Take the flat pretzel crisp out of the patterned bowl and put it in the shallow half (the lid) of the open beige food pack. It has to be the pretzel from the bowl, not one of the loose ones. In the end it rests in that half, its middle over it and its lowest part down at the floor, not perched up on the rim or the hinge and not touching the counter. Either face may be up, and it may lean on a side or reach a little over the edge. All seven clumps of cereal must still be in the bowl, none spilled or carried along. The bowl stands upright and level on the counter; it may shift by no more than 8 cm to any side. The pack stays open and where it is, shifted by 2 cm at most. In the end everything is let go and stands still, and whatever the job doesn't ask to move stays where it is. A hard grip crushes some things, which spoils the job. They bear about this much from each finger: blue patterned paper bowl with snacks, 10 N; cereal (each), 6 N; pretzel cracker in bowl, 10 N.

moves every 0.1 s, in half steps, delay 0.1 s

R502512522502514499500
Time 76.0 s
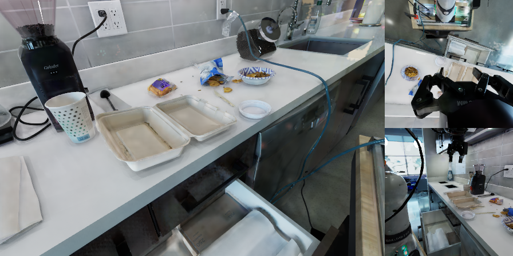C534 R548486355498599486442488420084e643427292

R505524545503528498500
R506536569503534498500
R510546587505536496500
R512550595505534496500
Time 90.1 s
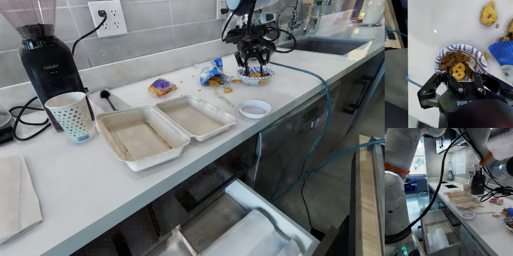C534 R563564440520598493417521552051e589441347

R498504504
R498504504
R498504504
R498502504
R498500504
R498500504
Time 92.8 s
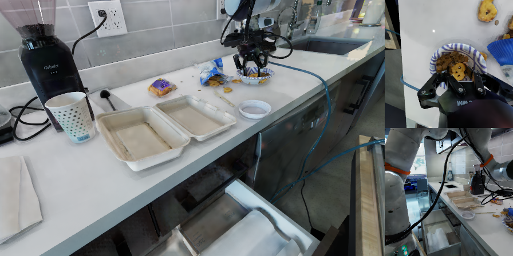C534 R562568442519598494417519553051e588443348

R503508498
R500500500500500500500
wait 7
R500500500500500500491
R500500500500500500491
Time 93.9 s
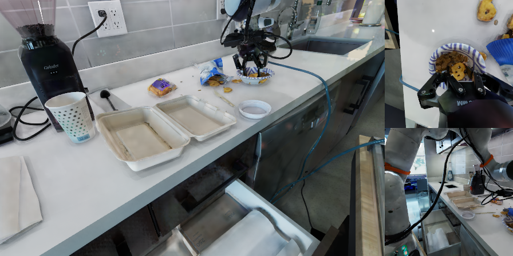C534 R562568442518598495417518553048e588443349

R502500499500500500494
hold
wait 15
R502500499499500498508
R502500499499500498508
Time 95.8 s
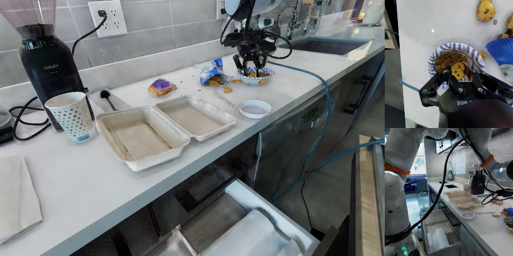C534 R562568442518598495417518553045e588443349

R502500499499500498506
hold
hold
hold
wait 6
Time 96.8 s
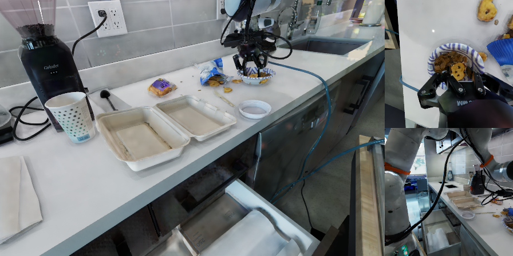C534 R562568442519598494417519553051e588443349

hold
hold
hold
hold
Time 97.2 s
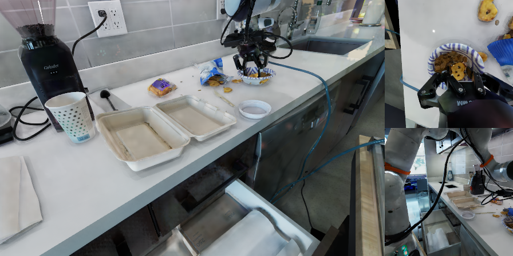C534 R562568442519598494417519553051e588443349

hold
hold
R498498501501500502491
R498498501501500502491
R500500500501500502493
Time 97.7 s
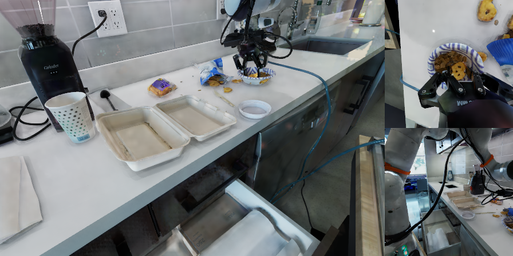C534 R562568442519598494417519553045e588443349

hold
hold
hold
hold
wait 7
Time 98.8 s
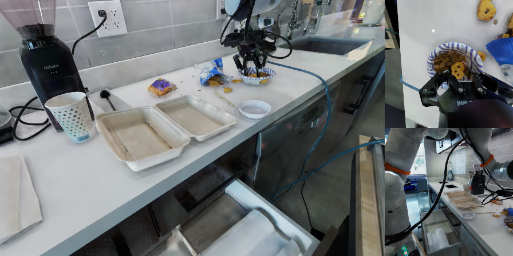C534 R562568442519598494417519553042e588443349

hold
hold
hold
hold
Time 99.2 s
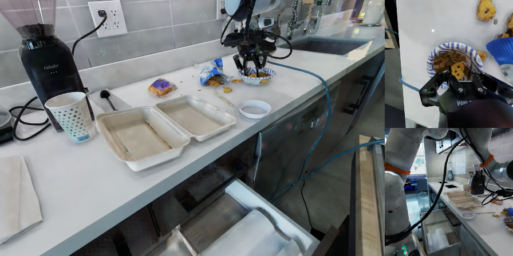C534 R562568442518598495417518553042e588443349

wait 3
R500488497
R499476498
R499450498
R497426500500500503500
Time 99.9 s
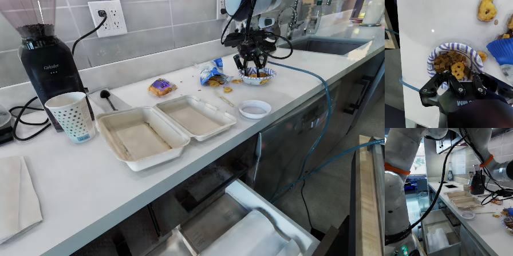C534 R562567442518598495417518553042e589442348

R491394492499500506500
R486368483501498507500
R468372459501498507500
R449384436501498507500
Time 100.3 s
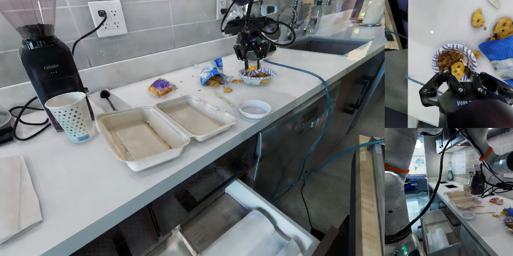C534 R560556441515599495417515554042e592438344

R438416419499498506500
R435444411
R444464420500498503500
R449476426
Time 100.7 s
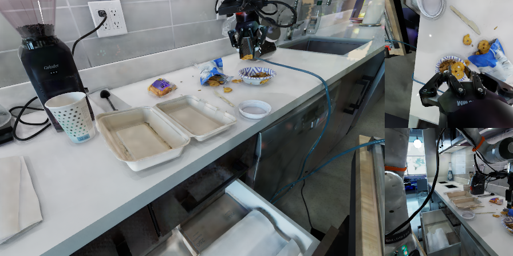C534 R551544431510599495416511553042e597432336

R456480435501500502500
R459480445
R465480456
R468480466
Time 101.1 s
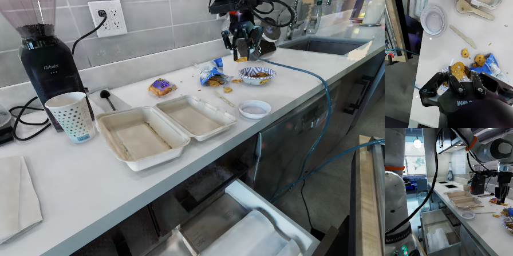C534 R544543420509599493415511552042e599430331

R473482476504500502500
R478484482
R480484488
R481486489
